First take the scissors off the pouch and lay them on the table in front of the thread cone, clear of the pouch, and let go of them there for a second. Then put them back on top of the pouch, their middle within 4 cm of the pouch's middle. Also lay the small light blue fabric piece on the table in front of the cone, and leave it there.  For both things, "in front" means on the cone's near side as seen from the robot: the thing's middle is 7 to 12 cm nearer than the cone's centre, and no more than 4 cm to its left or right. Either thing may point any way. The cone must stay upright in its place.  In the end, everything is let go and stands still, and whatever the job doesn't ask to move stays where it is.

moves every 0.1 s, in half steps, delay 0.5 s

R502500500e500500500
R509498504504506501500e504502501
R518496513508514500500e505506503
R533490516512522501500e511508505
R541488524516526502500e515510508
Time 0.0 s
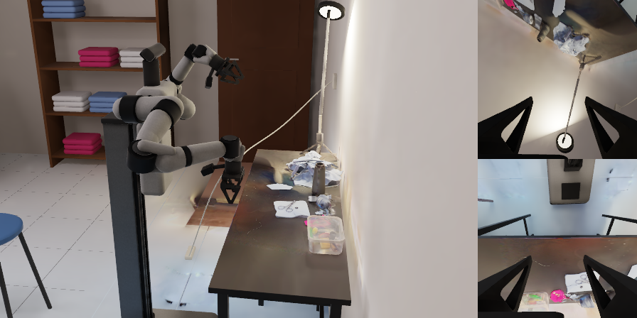C520 R495679648498600503513497599089e429621593 L501596755580560493478540589089e415628801

R551486527520532501500e520510509
R558482533522536501500e522512510
R564482534524540504500e528514513
R572480536525542506500e533514516
R579478538525546506500e537512517
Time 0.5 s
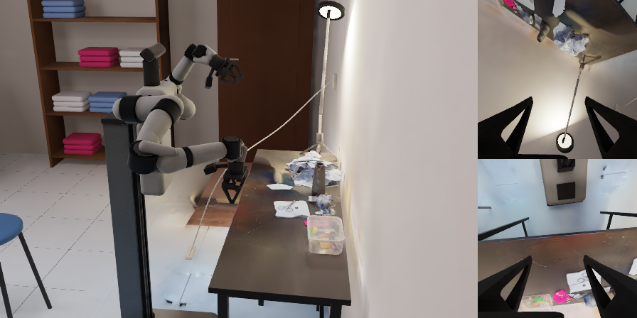C520 R497679649497600508524493597089e430622594 L501596755580560493478540589089e415628801

R583478539525548508500e540510520
R583478539527548509500e544508521
R586482537524550510500e546504523
R586486537521550513500e551502527
R581488540517548514500e555498530
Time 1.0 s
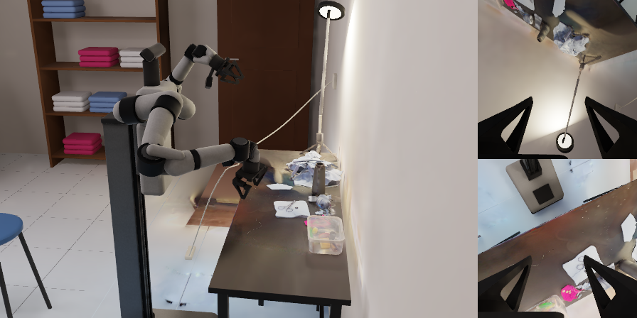C520 R511676656498596527556479580089e436625596 L501596755580560493478540589089e415628801

R579490538515548514500e554494532
R573494536511546515500e556490534
R566502533506546518500e557488538
R558504533502544517500e556484540
R548506530496542517500e554480542
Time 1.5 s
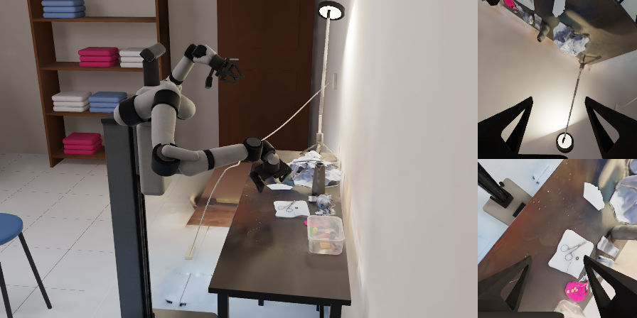C520 R530675664502590544587477543089e446626602 L501596755580560493478540589089e415628801

R539508524492540517500e551476543
R532508520488538516500e549472543
R525508516484536515500e547470544
R518506511480534514500e544468546
R511502505479532511500e539468544
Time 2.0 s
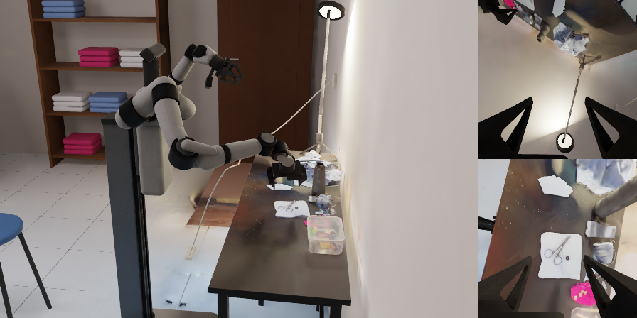C520 R545678670506589546600492503089e459624610 L501596755580560493478540589089e415628801

R506498499477530511500e535468543
R503496495477526509500e531470542
R501492494476522506500e527470540
R498490491476520505500e522472536
R498488491479518503500e519474533
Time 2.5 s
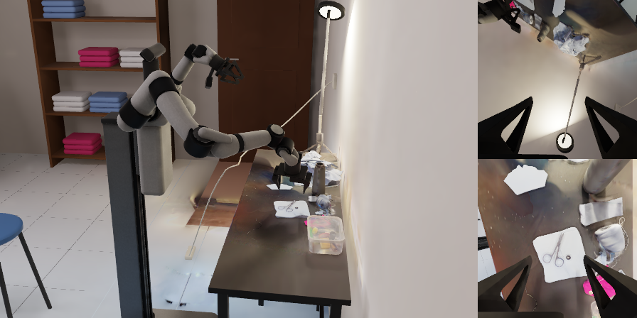C520 R549683672504595531595506470089e470618620 L501596755580560493478540589089e415628801

R498486489481516502500e516478529
R498488489483512502500e513482524
R499488494487508501500e508486518
R500492500494504501500e505492512
R504494501e503496505
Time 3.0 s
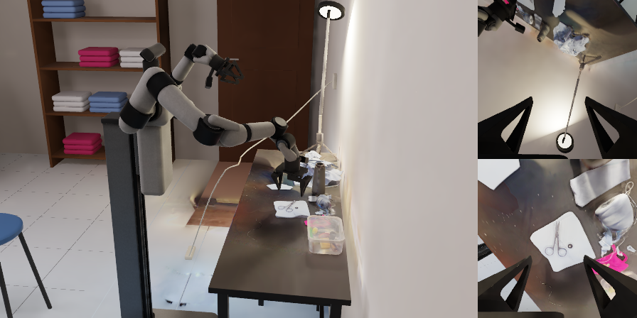C520 R547683668500599511585506448089e476611629 L501596755580560493478540589089e415628801

R504496501
R502496500
R501496502
R503496503
R503498503
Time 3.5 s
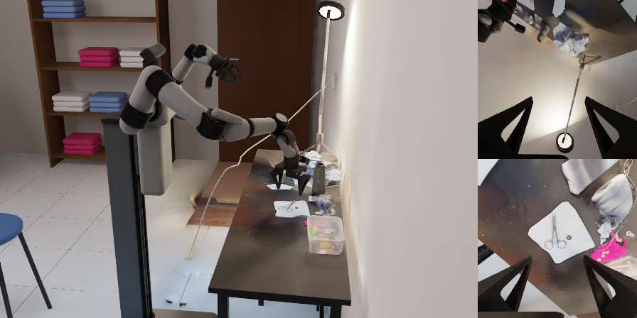C520 R546682666498600501581502441089e478608633 L501596755580560493478540589089e415628801

hold
hold
hold
hold
R503520513498500500460
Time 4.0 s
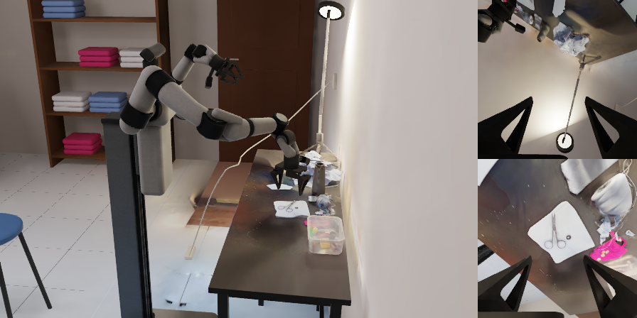C520 R546682667498600501581502441089e478608633 L501596755580560493478540589089e415628801

R506538524500498500460
R504546534502496500460
R503542530502494500477
R505524520502496499493
R503520513
R502522509
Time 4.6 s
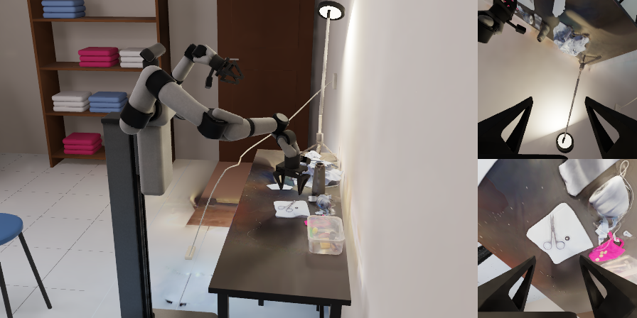C520 R547683667499600500581501441065e479608635 L501596755580560493478540589089e415628801

R502524507e502504509
R502520507e502500509
R500516508
R504508509
R504512509
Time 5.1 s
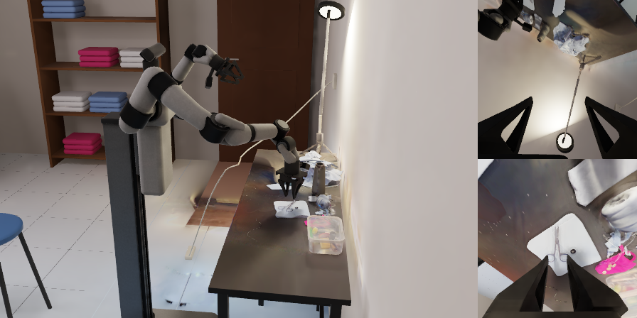C520 R548690671499600500582501442031e480613639 L501596755580560493478540589089e415628801

R502514507502496499500
R501516506
R501510504
R501506502
R503504505
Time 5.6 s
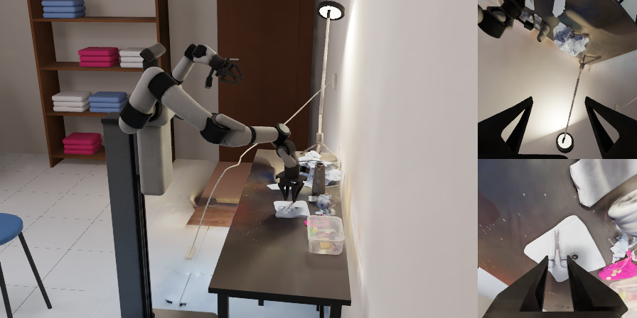C520 R548693672499600500581501442031e480614640 L501596755580560493478540589089e415628801

R503504505
R501504502
hold
hold
hold
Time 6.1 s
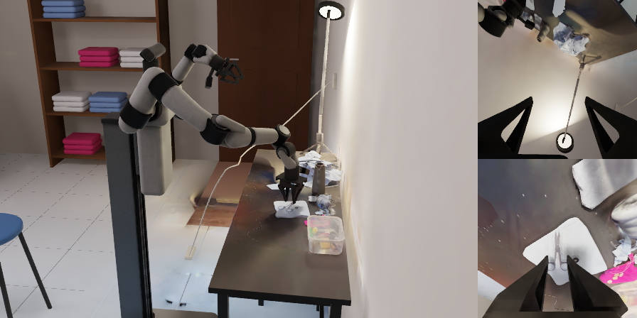C520 R548695672499600500582501443031e480615641 L501596755580560493478540589089e415628801

hold
R500510502500504500490
R500518502500506500490
R498520501500506502495
R496516501
R498510500
R494508499
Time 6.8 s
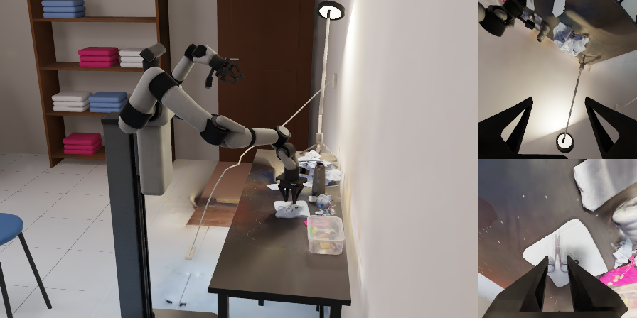C520 R548696672499600501582501443029e480615641 L501596755580560493478540589089e415628801

R492508498500502502485
R492508498500502502484
R492508498500502502493
R492508498
R492508498
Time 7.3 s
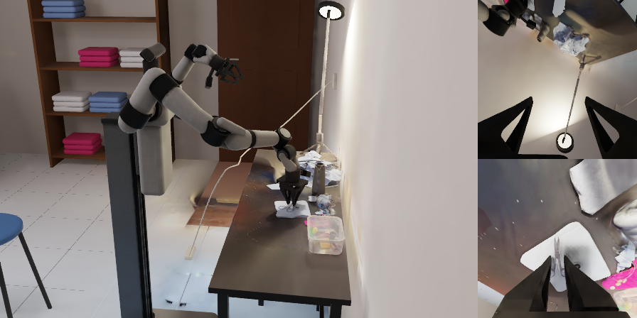C520 R549698673500600501581501441021e481617643 L501596755580560493478540589089e415628801

R492508498
R492494498
R494478499
R495438497
R501400496
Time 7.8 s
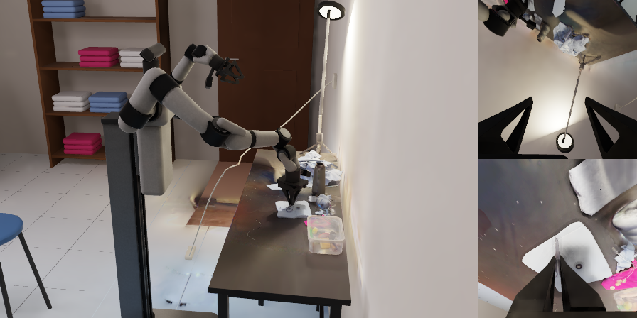C520 R549698673500600501581500441007e481616643 L501596755580560493478540589089e415628801

R511374497
R511374497
R503426495e499438498
R503468495e500466502
R501492494
R503494497
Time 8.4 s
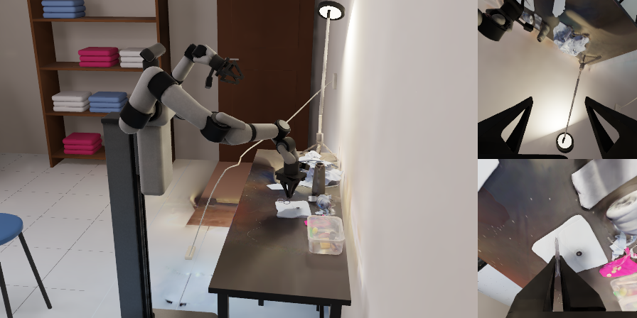C520 R548687673498600501580502441007e481611640 L501596755580560493478540589089e415628801

R505492497
R504492499
R504494499
R502494499
R502496499
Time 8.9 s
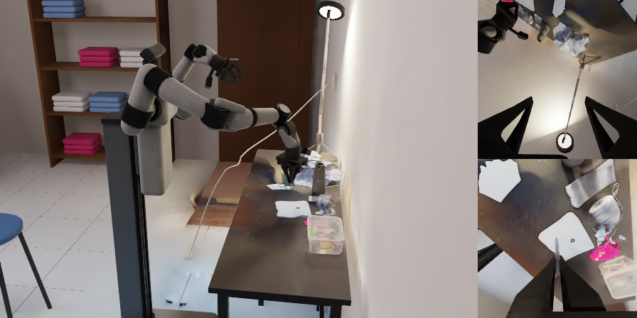C520 R548675673498600501580502440007e481601639 L501596755580560493478540589089e415628801

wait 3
R500502510500484500500
R499504520500468500500
R501502523500462500500
R503496523500462500500
R503496523500462500500
R501498523500460500500
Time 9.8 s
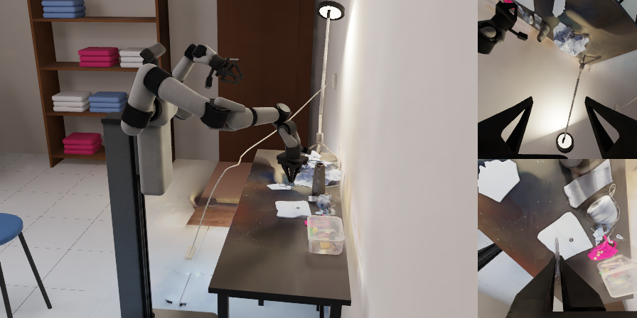C520 R548675673499600500581501442007e481600639 L501596755580560493478540589089e415628801

R499500522500460500500
R499502520500462500500
R501502523500462500500
R499502522500462500500
R499502522500462502500
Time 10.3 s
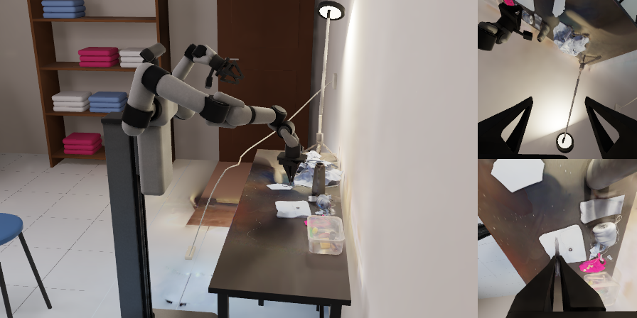C520 R549676679499600500596501471007e480597640 L501596755580560493478540589089e415628801

R501502521500462502500
R502504519500464500500
R501504521498464500500
R500506525498462501500
R503506523500462502500
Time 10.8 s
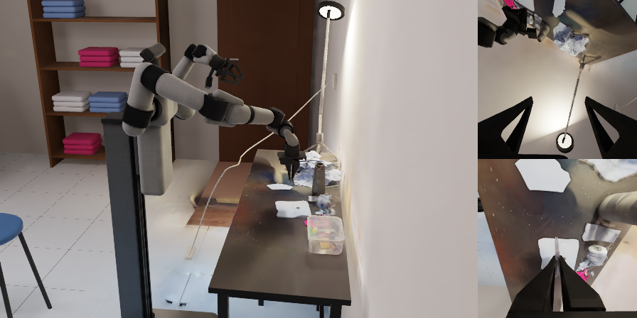C520 R549677685499600501600501506007e479595639 L501596755580560493478540589089e415628801

R502508525500462500500
R502508525500462500500
R502512527501462502500
R502512527501462502500
R502514525500462502500
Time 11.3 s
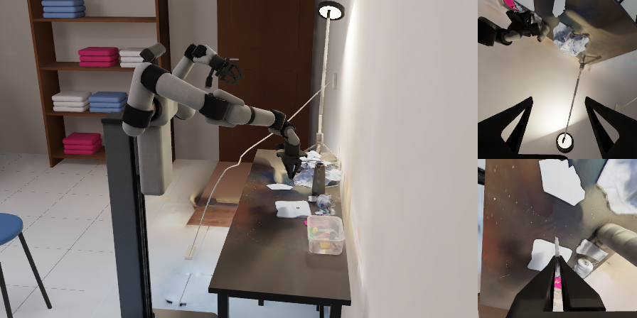C520 R550677689499600500592501539007e480595641 L501596755580560493478540589089e415628801

R502514525500462502500
R504514526501462502500
R503516523501466502500
R500514516501478502500
R498512518501488502500
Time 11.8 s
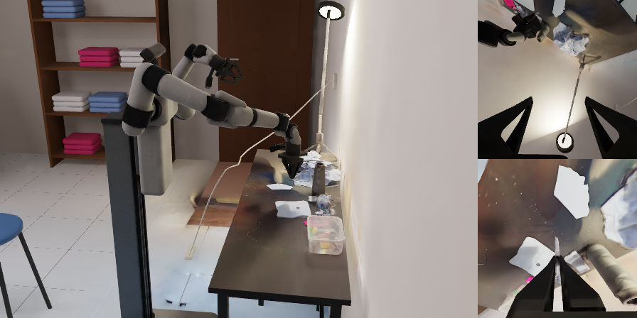C520 R551679694500600499574500568007e481597644 L501596755580560493478540589089e415628801

R500510516502492500500
R503510515502492500500
R503510515502492500500
R503510515502492500500
R500510516502492500500
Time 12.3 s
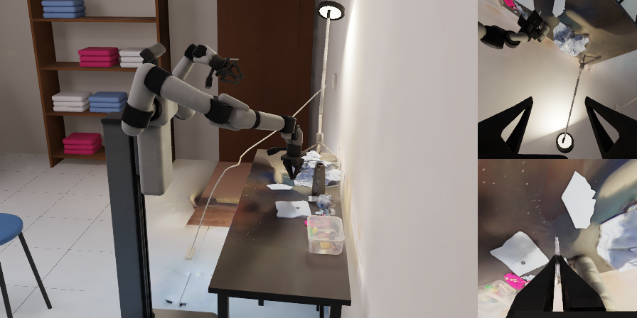C520 R552682698500600499553501585007e483601650 L501596755580560493478540589089e415628801

R501508515502494500500
R500504510
R498502508
R498502508
R499504506
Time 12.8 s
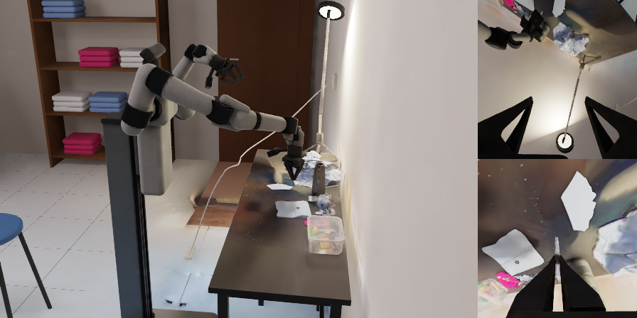C520 R553683700500600499546501589007e484602654 L501596755580560493478540589089e415628801

R499502506
R499502506
hold
hold
hold
hold
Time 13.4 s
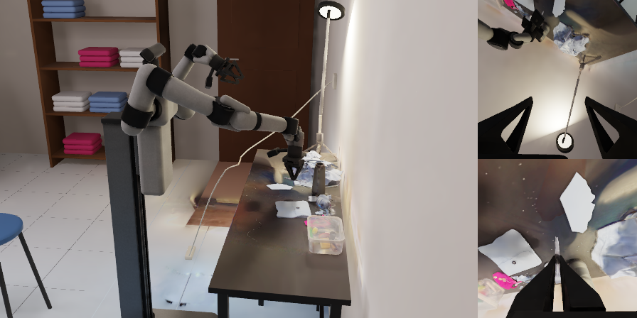C520 R554684701500600499545501589007e484603655 L501596755580560493478540589089e415628801

hold
R500524500
R498548501
R491560504
R490552508
R496536507
R496530507
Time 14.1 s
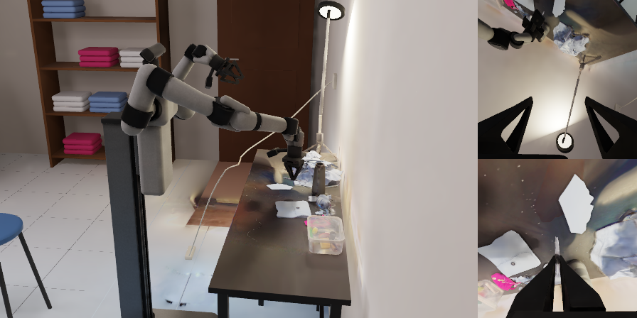C520 R554684701500600499545500589007e484603656 L501596755580560493478540589089e415628801

R497522505
R497516505
R499506504500500502535
R498502501500500500535
R498500501500498500524
